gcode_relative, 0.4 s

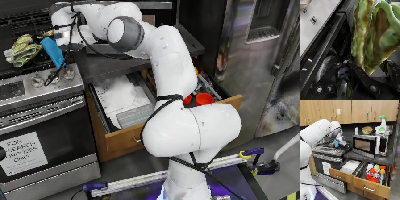R 795 437 167, 46 81 -36, 18 32 93, 53. Camera -438 236 895, 70 -20 -68, -28 -96 0

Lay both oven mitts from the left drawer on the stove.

G91 G1 X-0.4 Y0.5 Z-1.4 A-0.2 B0.1 C-0.1 S59.8
